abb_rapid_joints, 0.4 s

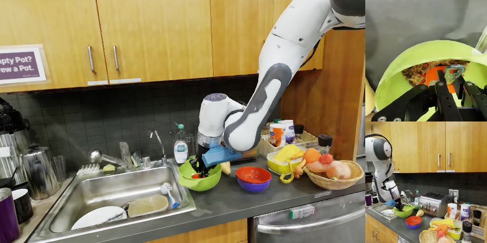R joints 18 26 3 -121 -37 164 56, 596 247 80, 35 -1 -94, 4 100 1, 17. Camera -19 577 450, 90 -38 -20, -40 -91 -8
MoveAbsJ [18.3,26.1,3.1,-121.4,-36.7,163.6,56.4], vmax, fine, tool0;
g_MoveTo 16.7;

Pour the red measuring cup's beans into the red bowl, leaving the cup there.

MoveAbsJ [11.8,8.4,9.7,-128.3,-23.3,151.8,40.7], vmax, fine, tool0;
g_MoveTo 0.0;
